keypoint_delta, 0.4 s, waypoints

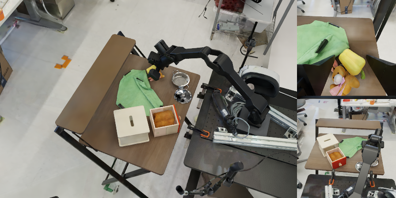R 15 1270 1016, -57 80 20, 32 0 95, 82. Camera 1297, 0 84 54, 100 0 0

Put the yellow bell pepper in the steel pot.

R500499500501501506498501496
